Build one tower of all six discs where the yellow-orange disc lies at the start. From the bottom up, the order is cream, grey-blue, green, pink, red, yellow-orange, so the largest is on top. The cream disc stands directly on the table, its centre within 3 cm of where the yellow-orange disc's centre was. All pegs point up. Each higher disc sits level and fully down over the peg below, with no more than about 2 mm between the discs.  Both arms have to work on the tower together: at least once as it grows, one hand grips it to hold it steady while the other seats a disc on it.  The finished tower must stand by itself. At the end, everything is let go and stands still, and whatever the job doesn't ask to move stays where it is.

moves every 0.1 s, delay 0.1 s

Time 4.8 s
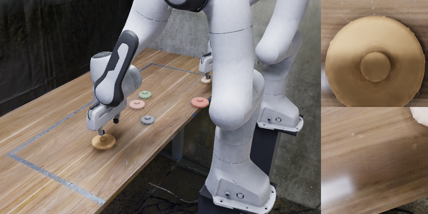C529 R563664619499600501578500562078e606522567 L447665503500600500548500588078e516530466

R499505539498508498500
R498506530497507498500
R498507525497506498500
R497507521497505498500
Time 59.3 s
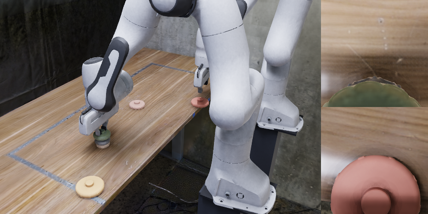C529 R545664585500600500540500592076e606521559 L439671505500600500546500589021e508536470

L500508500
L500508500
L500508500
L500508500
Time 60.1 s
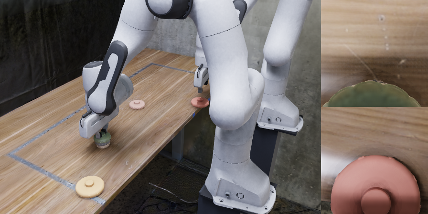C529 R545664585500600500540500592076e606521559 L439675505500600500546500589021e506537471

L500503500
L500503500
L500503500
L500503500
L500502500
L500502500
L500502500
L500502500
L500502500
L500502500
L501500500500500500540
L501498500500500500540
L501498500499500500540
L502498499499500499522
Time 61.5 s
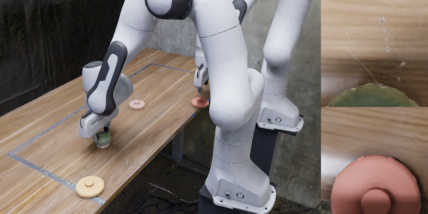C529 R545664585500600500540500592076e606521559 L438675505500600500546500589062e506538471

L501489500500500500509
L501480500
L503467503
L506455506
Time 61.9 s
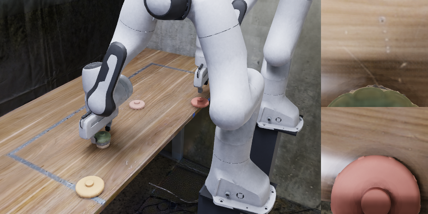C529 R545664585500600500540500592076e606521559 L438675505500600500546500589075e506538471

L514453516499502499500
L521456525499504498500
L527465533498506498500
L530474537498508498500
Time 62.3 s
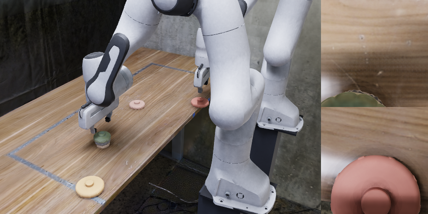C529 R545664585500600500540500592076e606521559 L439667511499600502550499587075e511534470

L530482538497509499500
L529486537497509499500
L527488535496509499500
L525489535496510499500
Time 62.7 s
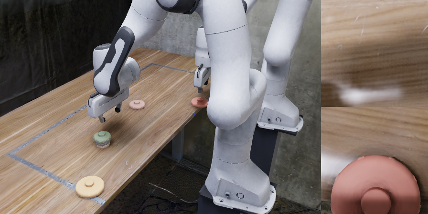C529 R545664585500600500540500592076e606521559 L446664524499600503559498581075e514533473

L524490535496511499500
L523492536496511500500
L522494536496511500500
L522495536496511500500
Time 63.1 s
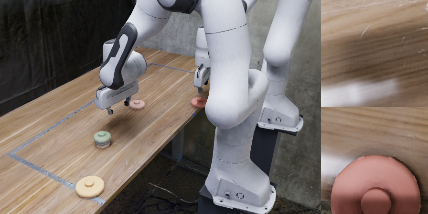C529 R545664585500600500540500592076e606521559 L454663538500600504569498572075e516534477

L521495537496511500500
L521495537495511500500
L520495537495511500500
L520495537495511500500
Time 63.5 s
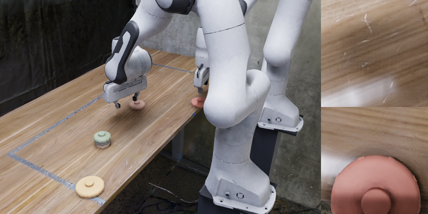C529 R545664585500600500540500592076e606521559 L460664549500600504577497564075e516536480

L519495537496510500500
L518494534496508501500
L513494524495506501500
L510494519495504501500
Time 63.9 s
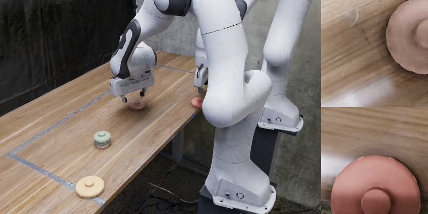C529 R545664585500600500540500592076e606521559 L467665562501600504583497555075e516538485

L508493516495502501500
L507492514495501501500
L507492513495500501500
L507492510496500501500
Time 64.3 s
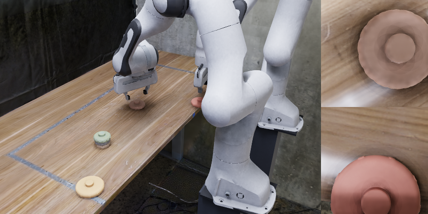C529 R545664585500600500540500592076e606521559 L470665568502600504585497552075e515540488

L506492508496500502500
L505492506495499502500
L505491505495499502500
L505491505495499502500
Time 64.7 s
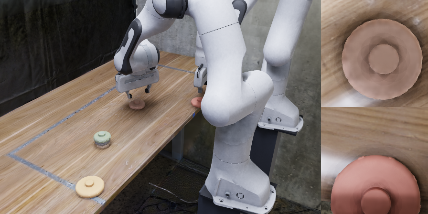C529 R545664585500600500540500592076e606521559 L471666572502600504586497552075e515542490

L505491504495499502500
L503491502495499502500
L502491499495499502500
L501490497496499502500
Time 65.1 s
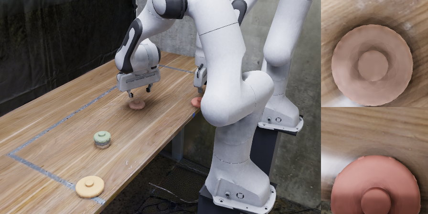C529 R545664585500600500540500592076e606521559 L472666573502600504586497551075e515542491

L501490496496499502500
L501490496496499502500
L501490496496499502500
L501490496496499501500
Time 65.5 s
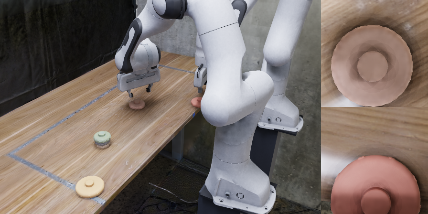C529 R545664585500600500540500592076e606521559 L472666574501600503586498552075e515542491

L501491496497499501500
L500492496
L500495497
L500498497
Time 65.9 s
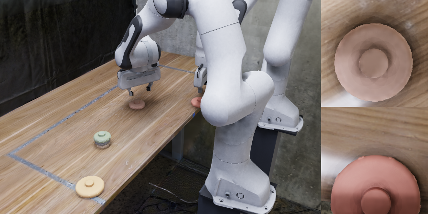C529 R545664585500600500540500592076e606521559 L472663573500600500585500552075e516542491

L501500497
L501501497
L501502498
L501501498
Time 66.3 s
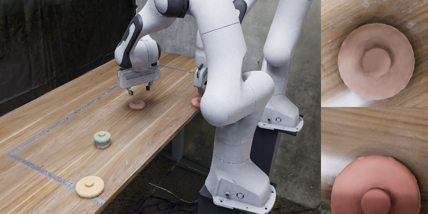C529 R545664585500600500540500592076e606521559 L472663573500600499585500553075e517541490

hold
hold
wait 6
L498506505501500500495
L496511508501500500495
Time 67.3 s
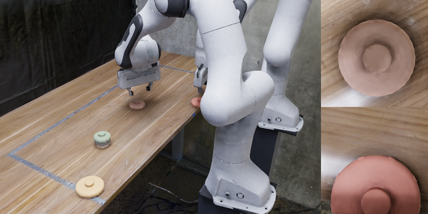C529 R545664585500600500540500592076e606521559 L472663572500600499585500553075e517541490

L493521515501500500491
L489530522501500500491
L489528521501500500495
L487531523501500500491
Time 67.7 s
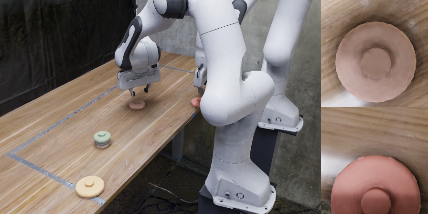C529 R545664585500600500540500592076e606521559 L472667574500600499585500552058e515543493

L487530523500500500491
L487528523500500501491
L488527521501500501496
L490525519501500501493
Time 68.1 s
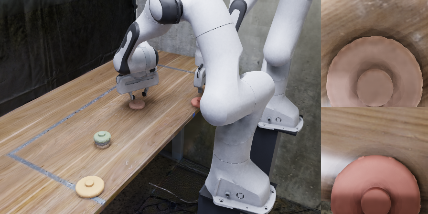C529 R545664585500600500540500592076e606521559 L470673578500600499586500552035e513548497

L491523516501499501505
L492518513
L493516512
L494516510
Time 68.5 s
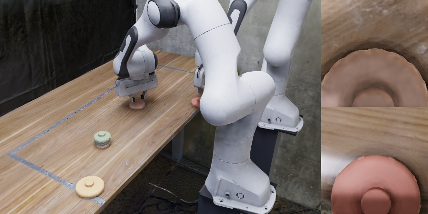C529 R545664585500600500540500592076e606521559 L469677579500600499585500552039e511552499

L494514510
L494516509
L495516509
L495515509
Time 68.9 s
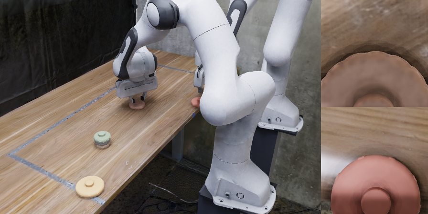C529 R545664585500600500540500592076e606521559 L469679579500600499585500552039e511553500

L495513509
L495510509
L494509509
L495508509
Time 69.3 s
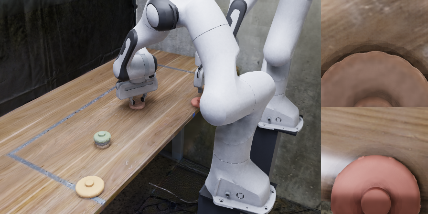C529 R545664585500600500540500592076e606521559 L469680580500600499585500552039e510554501

L495508508
L497507505
L498504503
hold
